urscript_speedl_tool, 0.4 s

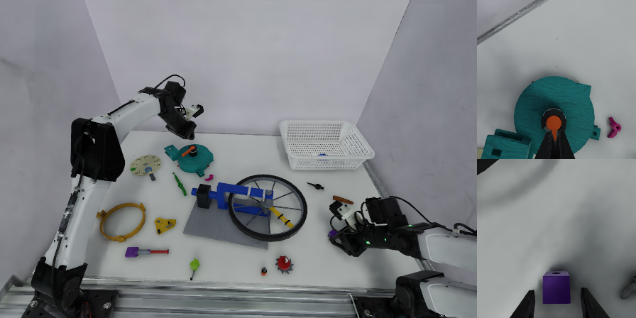R 327 645 374, -34 82 46, 82 2 57, 43. L -173 529 729, 29 87 40, 80 1 -59, 0. Camera 666, 2 66 75, 100 -2 0

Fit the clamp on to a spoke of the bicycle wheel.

speedl(in_tool([-0.002, 0.002, 0.005, 0.00, 0.00, 0.00]), a=5) # right
rq_move(139) # right
speedl(in_tool([0.000, 0.000, 0.000, 0.00, 0.00, 0.00]), a=5) # left
rq_move(255) # left
